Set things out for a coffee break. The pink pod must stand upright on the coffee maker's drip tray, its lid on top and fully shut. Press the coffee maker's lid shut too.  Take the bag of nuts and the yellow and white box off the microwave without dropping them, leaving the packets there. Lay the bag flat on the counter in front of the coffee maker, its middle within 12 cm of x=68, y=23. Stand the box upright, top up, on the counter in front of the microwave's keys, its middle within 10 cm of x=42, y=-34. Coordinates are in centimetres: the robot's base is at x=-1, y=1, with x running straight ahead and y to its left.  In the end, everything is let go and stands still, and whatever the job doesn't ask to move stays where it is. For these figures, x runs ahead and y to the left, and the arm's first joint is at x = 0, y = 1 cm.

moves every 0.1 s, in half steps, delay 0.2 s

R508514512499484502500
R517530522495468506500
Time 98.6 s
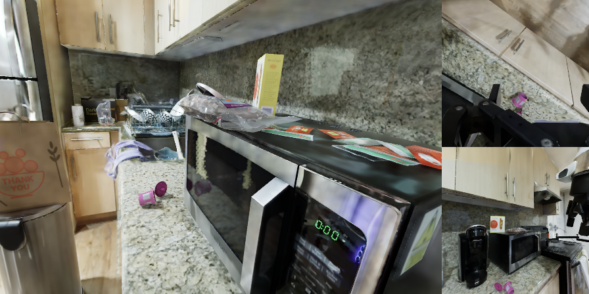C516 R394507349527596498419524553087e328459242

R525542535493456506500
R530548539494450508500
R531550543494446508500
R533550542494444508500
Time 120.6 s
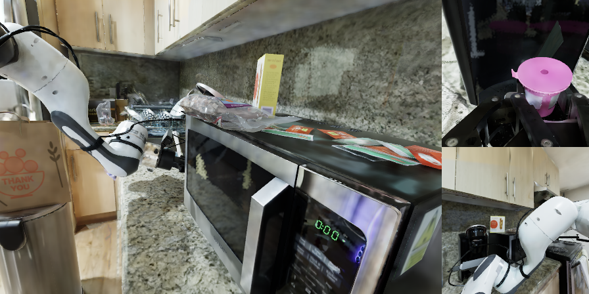C516 R488579442595527518519497402042e383494346

R497500497499498502509
R497496497501500502509
R497496497500500500518
R497494497500500500509
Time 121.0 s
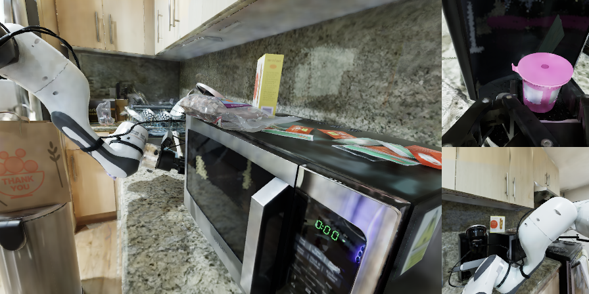C516 R488580442594528518520497402057e383494346

R498496499500500500508
R498496499
hold
hold
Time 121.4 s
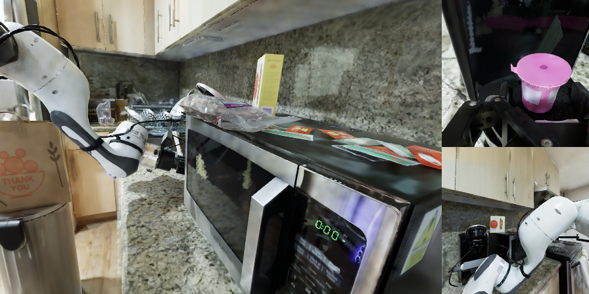C516 R488580442594528518520497402071e383494345

hold
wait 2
R472498496
R443494490
R432492487
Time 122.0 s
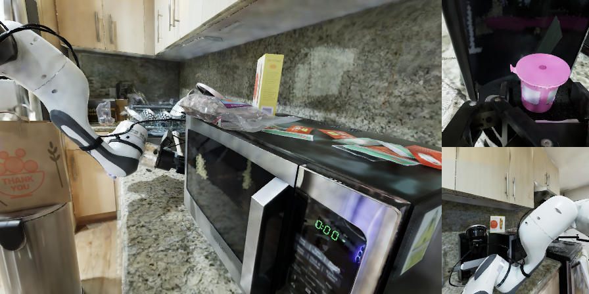C516 R487580442594529518520497402071e382493345

R417466478
R408442470
R430402466
R453370466
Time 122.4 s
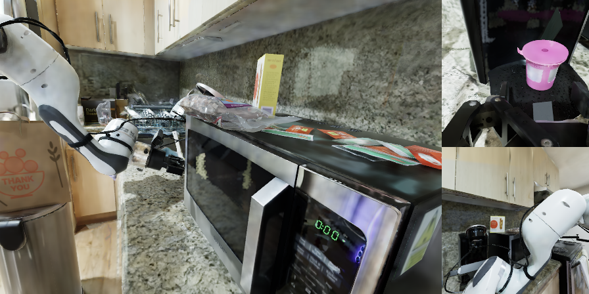C516 R477579442593529520522498402071e378488344

R477348463
R491342463
R495344462496504499500
R494350464494506502500
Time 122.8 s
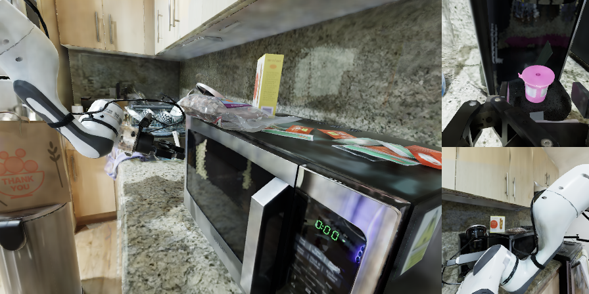C516 R470561440594528521522499403071e373476337

R494354466495504504490
R496356472493504506490
R499358475494502508477
R503358480495498510484
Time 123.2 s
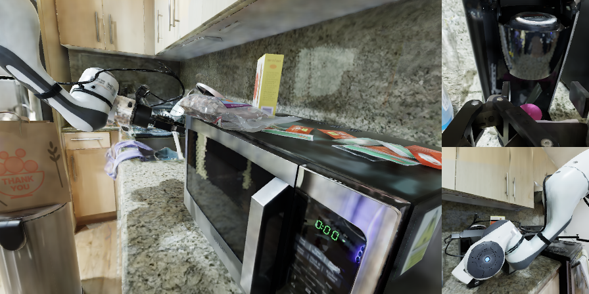C516 R469537438594527522523499403064e372465326

R506362486495496512466
R508364491496492514475
R520366503496490516464
R533366513496490516473
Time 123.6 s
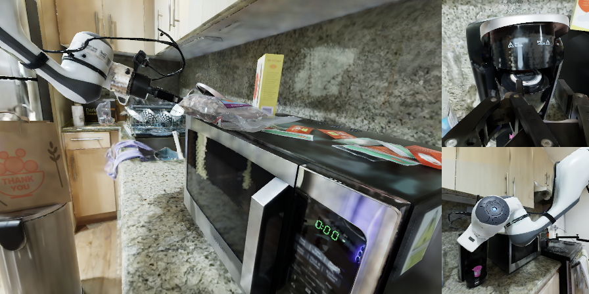C516 R469514436592530524525499403036e372457315

R556404529497492511478
R577442542496494507488
R588478554497496505500
R581524556
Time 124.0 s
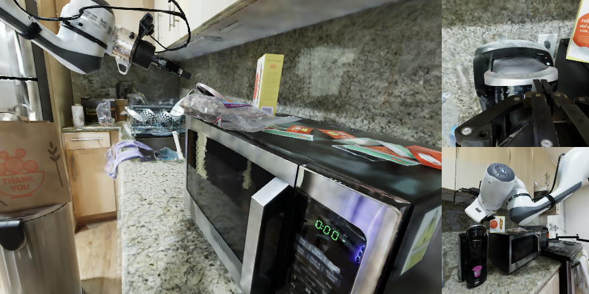C516 R473494435589535528530501405002e373454309

R569558557
R538578545
R514582533
R498572523
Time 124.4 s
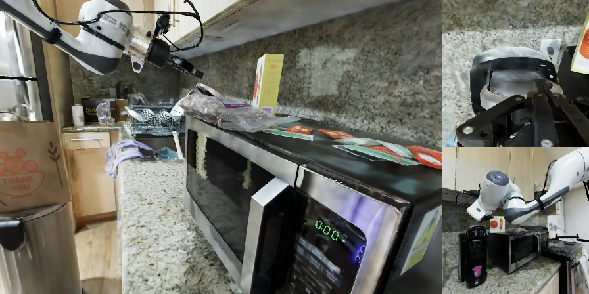C516 R483496438588537529531500405000e377457313

R489566514
R483570507
R482570503
R486562502
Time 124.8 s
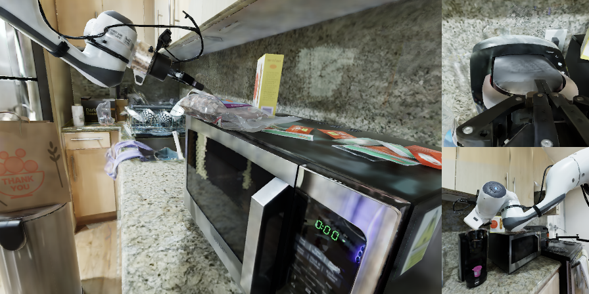C516 R482504440588537529532500405000e378459317

R492546502
R497538503
R497534503
R497532503
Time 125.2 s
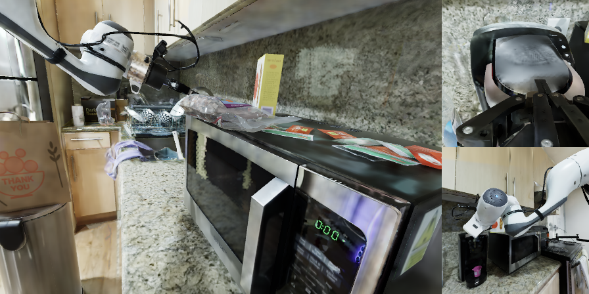C516 R479511440588537529532500405000e377459317

R497532503
R497530503
R498530501
R499526502
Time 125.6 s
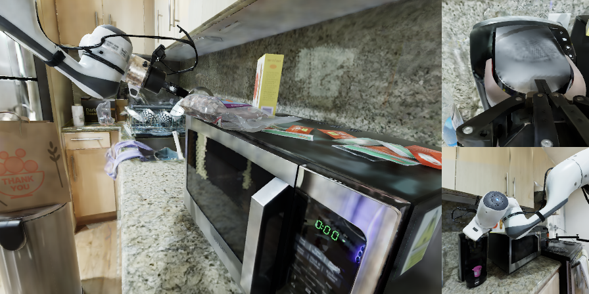C516 R478514440588537530532500405000e377459317

R501522502
R503516503
R503516503
R503516503
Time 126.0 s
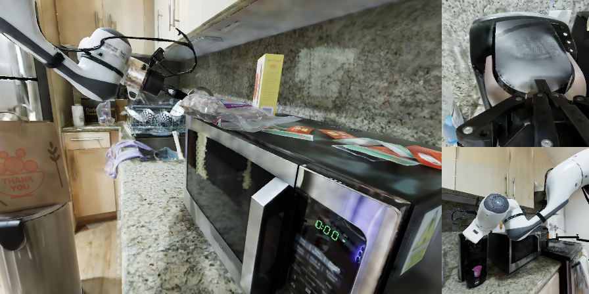C516 R477516439588537530532500405000e377459317

R503516503
R503516503
R503516503
R503516503
R503516503
R503516503
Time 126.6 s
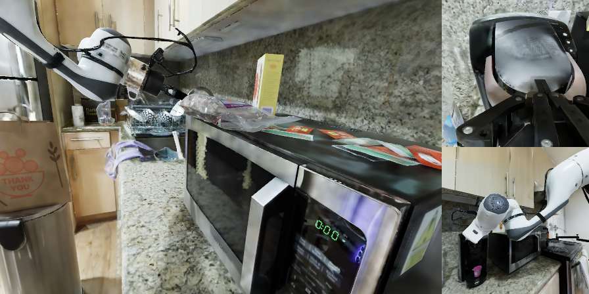C516 R477516439588537530532500405000e377459317

R503516503
R503516503
R503516503
R479488492
R452460478
R437448456505504503514
R429438433510506505513
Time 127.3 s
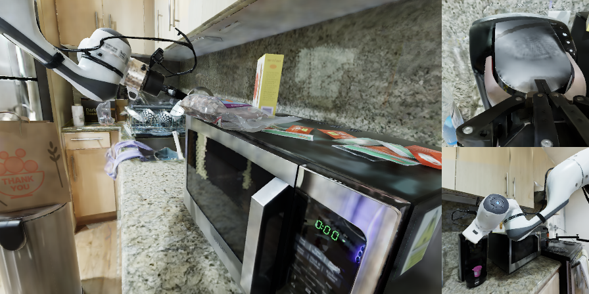C516 R477516439588537530532500405000e376459317

R431432414515506508510
R453440424512506505500
R459442416514506504515
R459446410516506504515
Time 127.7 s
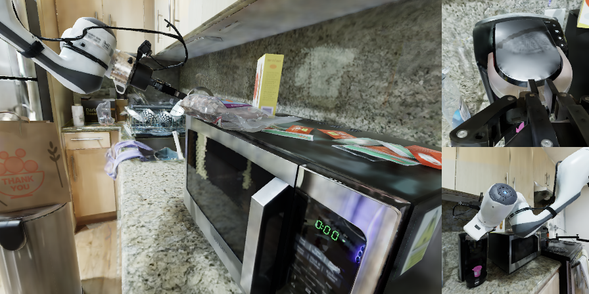C516 R468511435588538530530506405014e373454310

R453444403520508505513
R459448416516506504500
R462446411518506503516
R466446404521508502515
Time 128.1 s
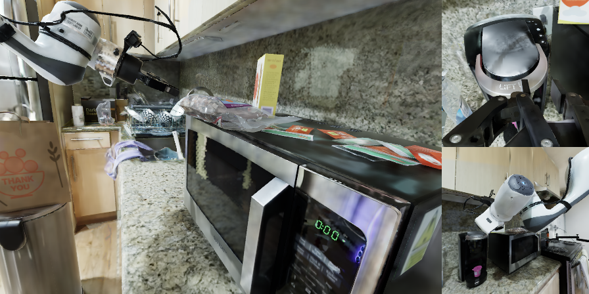C516 R463508425587539531527514405029e371450299

R467446395524510503512
R472450410520508503500
R481450406521508502514
R489452399526508503514
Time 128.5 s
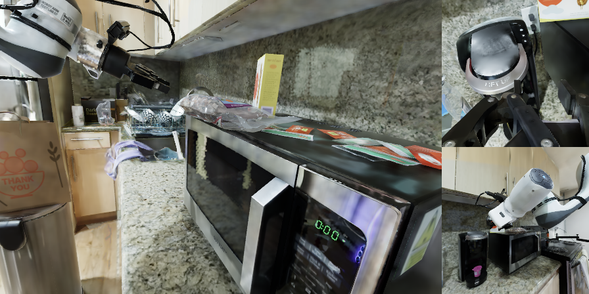C516 R459505414586540532523525406045e369446286

R497454390528510502511
R500458408523506502500
R507462408524506503510
R514466406526506505511
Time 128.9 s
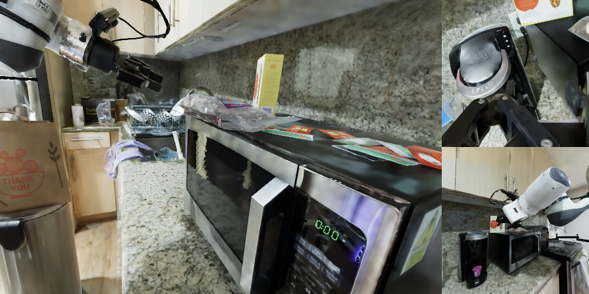C516 R458502402586539532518536409059e367445274

R523470400531506506508
R518470418524504503500
R522470417524502503509
R524470416526504503509
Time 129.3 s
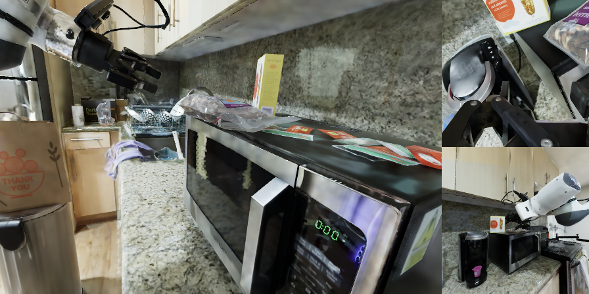C516 R461502390586538533512548413069e365446264

R531472412528504504506
R526470424524504503500
R521470429523504502509
R518468439521502500509
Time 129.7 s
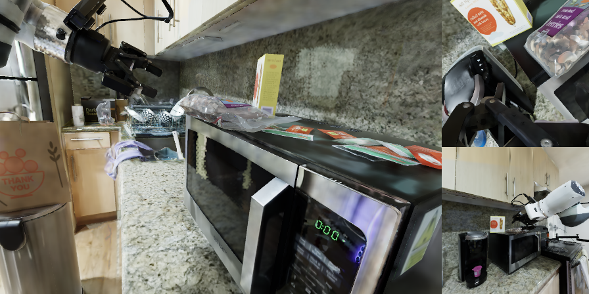C516 R465502379586538535507558419079e363447255

R515468446518502499507
R517468451515502500500
R515468458512502499500
R513466465512502497500
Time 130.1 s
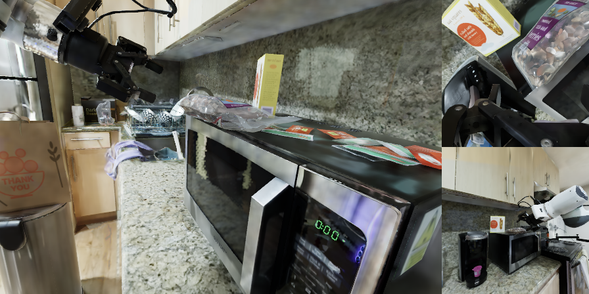C516 R468503371585537536504566425088e362449249

R511466468509500495500
R512468469509500495500
R512468469509500495500
R512466469509502495500
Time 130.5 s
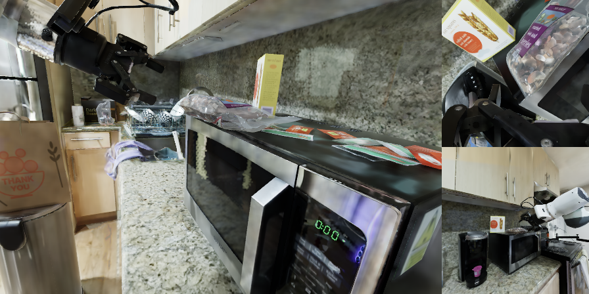C516 R469503367585537537501569428088e361450247

R509466474507500496500
R507466481505500494500
R506466486503500495500
R507466488502500493500
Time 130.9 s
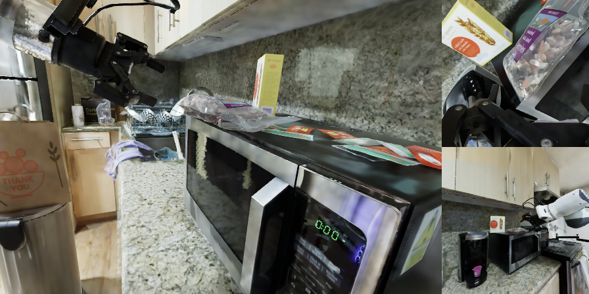C516 R470503364585537537500571430088e360450245

R507466488502500493500
R507466488502500493500
R505468490
R502474493
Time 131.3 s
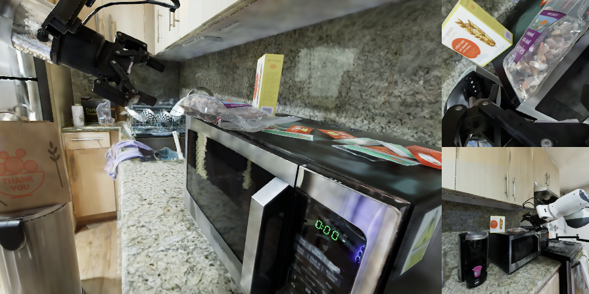C516 R470503364585536538500572430088e360451244

R501484498
R501494502
hold
R501502504
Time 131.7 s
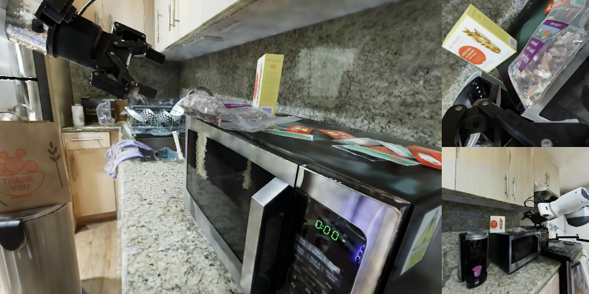C516 R471499362586534538502573432088e359451243

R503502503
R502504501
R502504501
R502504501
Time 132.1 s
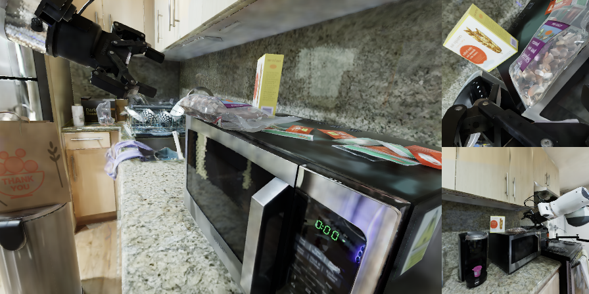C516 R470499362586533538503572431088e359451243

R502502501
hold
hold
hold
hold
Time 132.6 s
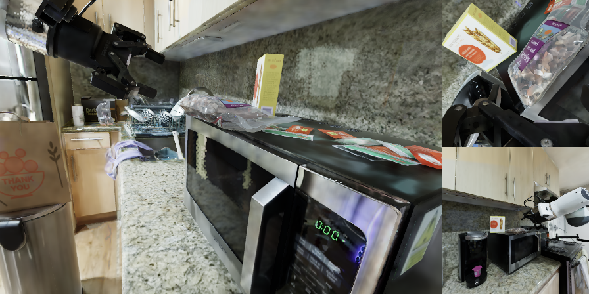C516 R471499362586534538503572431088e359451243

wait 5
R510512493516500504500
R521522486529502508500
R533532478542502509495
R537536477549504511495
R534536480553502512494
R531534485555502511500
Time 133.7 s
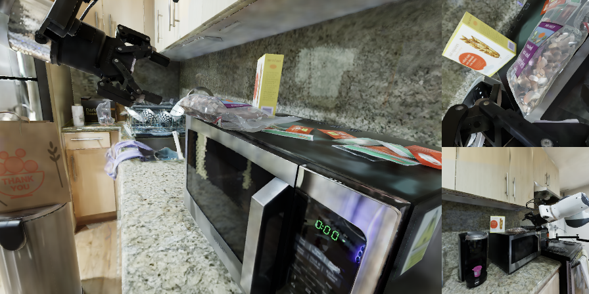C516 R474502359586531541500580440085e361451242

R528530488555500511500
R527526486557502510500
R529520483559504508495
R527520484560504507495
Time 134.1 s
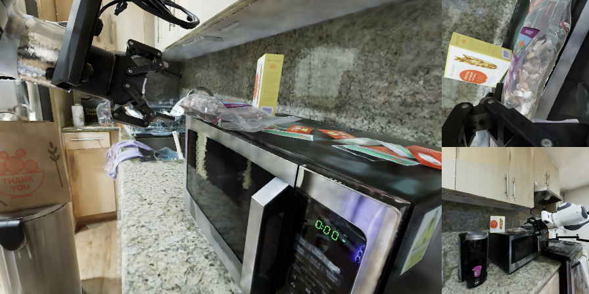C516 R481509355585526546493592461080e368454239

R529516500548502507500
R527512515537500504500e582556447
R526504526525498501500e579550463
R520498527518498499500
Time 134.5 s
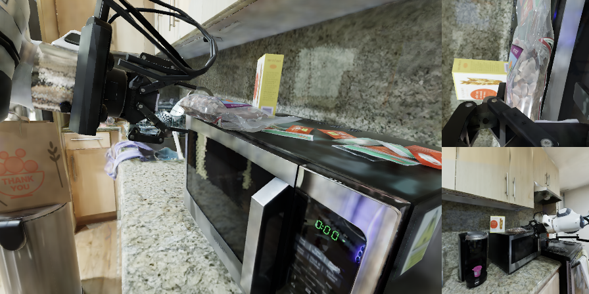C516 R487513352586519548488598483075e377458233

R518496526515498500500
R517494522512498499500
R517494522510498497500e547532484
R517496522508498498500e549534482
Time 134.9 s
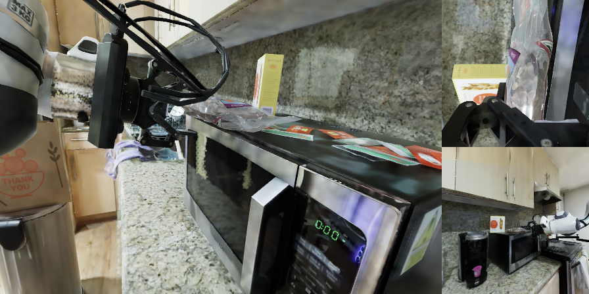C516 R491514354585517549487599489075e384462231

R515498523508498498500
R515498523508498498500
R512498519505498496500
R507498517505498496500e538534481
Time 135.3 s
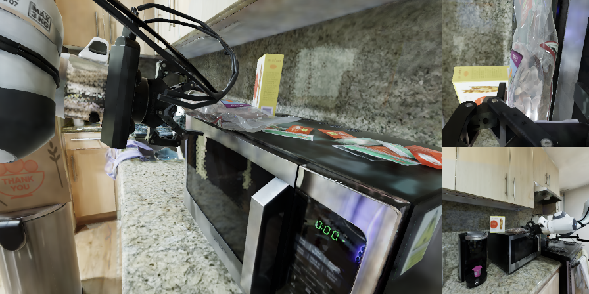C516 R494513356585516550486599491075e388463231

R504498513505498496500e532532480
R499498513505498496500
R499498511
R497498511
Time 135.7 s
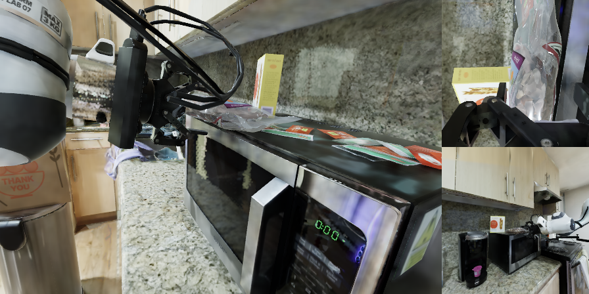C516 R495513357585516550486599491075e390465231

R497498511
R496500509
R495502506
R496502501
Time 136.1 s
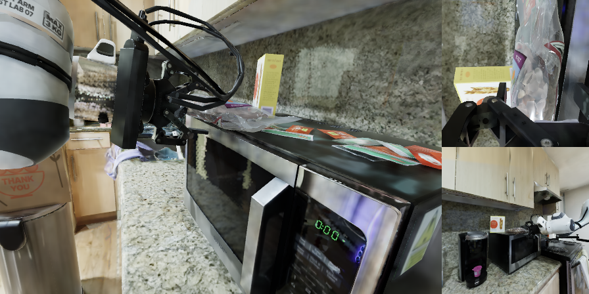C516 R496513358585515550488599492075e392466230

R496502499
R498502499
hold
hold
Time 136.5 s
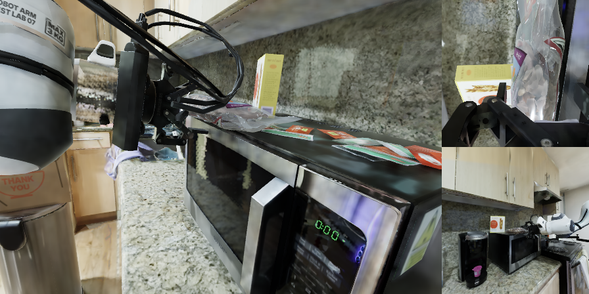C516 R495513358585514551488599494075e394468228

hold
R499500498498500501460
R499500498498500501460
R499500498498500501460
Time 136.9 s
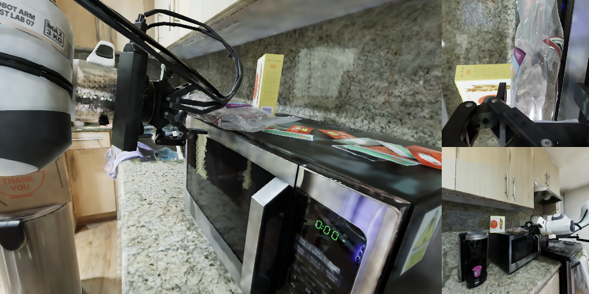C516 R495513358585514551488599494074e394468228

R499500498498500501460
R499502498498500501460
R501508498498500501460
R502504499498500501461
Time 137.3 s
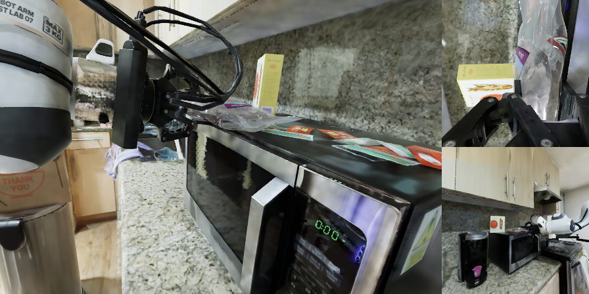C516 R495513358585513551489599493042e394468228

R502502499498500501462
R502502499498500501462
R502502499500500500463
hold
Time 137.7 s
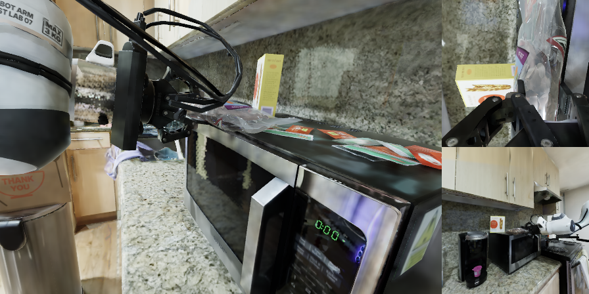C516 R495513358585513551488599493038e393468228

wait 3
R499482498
R498462499
R495442497
R496424499
R497430503e486500489
R500444506e497506488
R500460506
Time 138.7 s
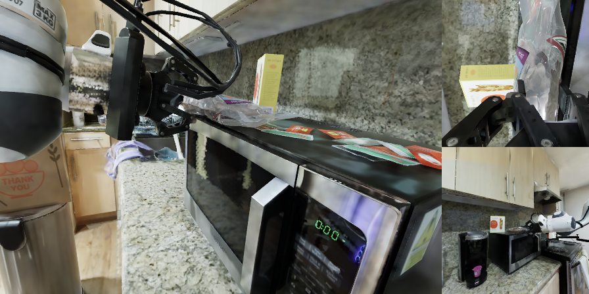C516 R494509357585515550488599492038e390466228

R500466506
R500466506
R500466506
R498470507
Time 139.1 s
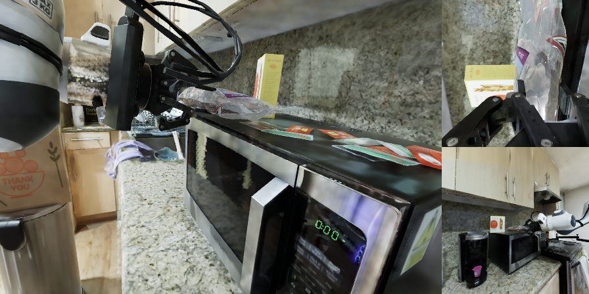C516 R494507357585515550488599491038e389466228

R497478505
R497488503
R499496502
hold
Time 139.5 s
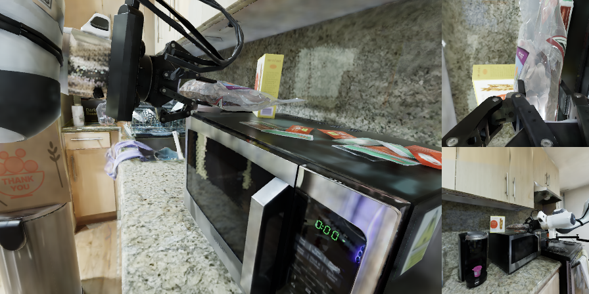C516 R495504357585514550489599492038e389466228

hold
R500506500
R500506500
R502506499
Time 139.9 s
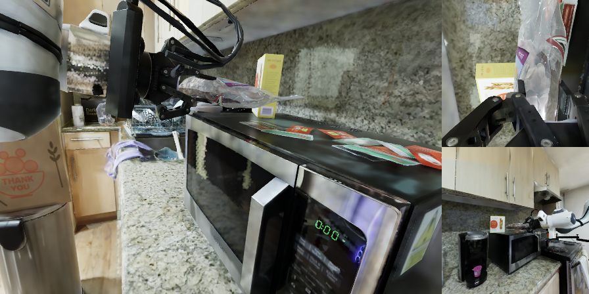C516 R494502358585513551489599493038e390467227

R502504499
R500504500
hold
hold
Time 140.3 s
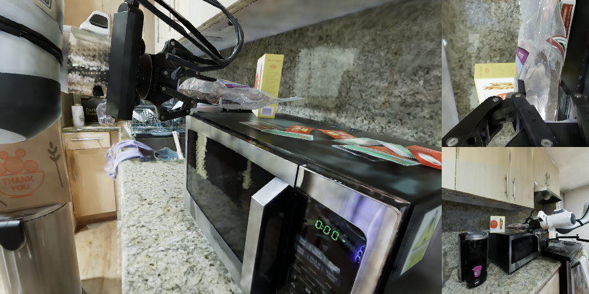C516 R494503358585513551488599493037e390467227

hold
R475498514
R448494528
R424492539
R432492530
R431494526
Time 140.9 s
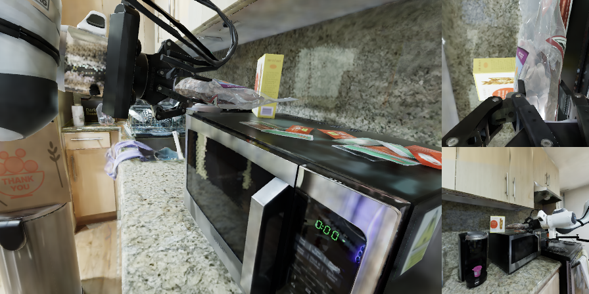C516 R490503361584514552487599493037e390467227

R431496522498506499490
R426496524498506499490
R440498517497506497490
R440502524497508497490
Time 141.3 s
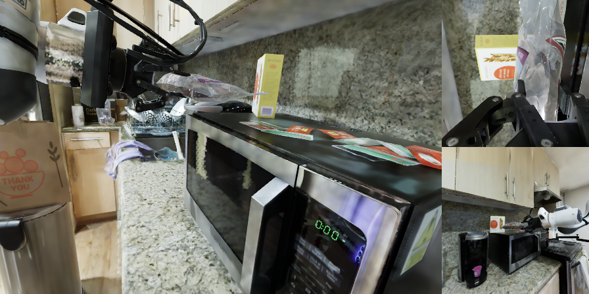C516 R479501368583515553487599494037e388465228

R440508530497508497490
R432508538498508499490
R445510535497506497490
R448514542498506499490
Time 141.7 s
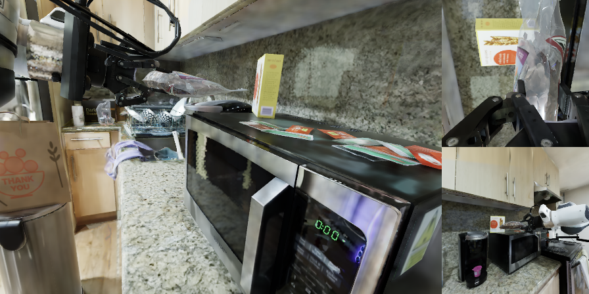C516 R469500373584515553486599493037e386463230

R450520550498508499490
R446522559498508501490
R456520550500508500490
R460524555500508500490
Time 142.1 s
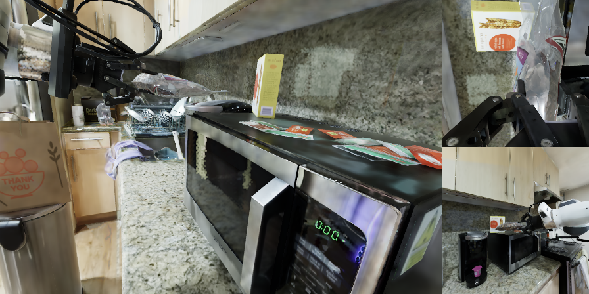C516 R459502380584517552485599491037e387460235

R463524561502508499490
R462524569502508499490
R472518560501508498490
R471518565501508498490
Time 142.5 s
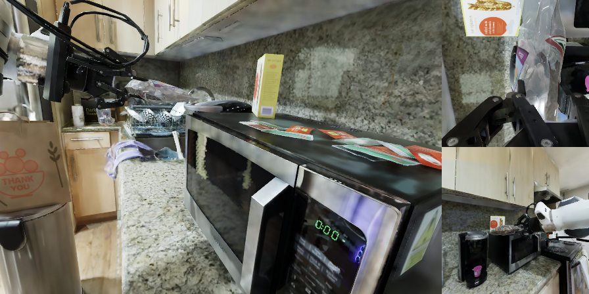C516 R451506388584520551483598490037e387456243

R469520567502510499490
R465522575502510499490
R473516564501508498490
R473520566501508498490
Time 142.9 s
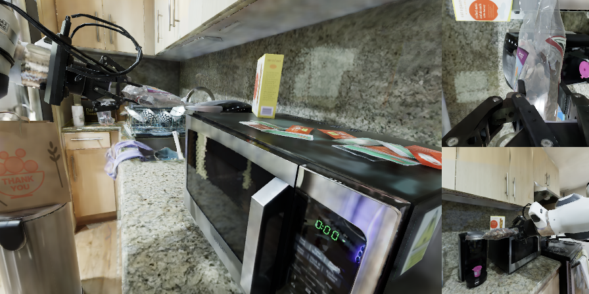C516 R444510397583523550481597488037e386452254

R473528566501510498490e439472611
R471534571501510498490e431474620
R478530561503510497490
R480544562501508498490
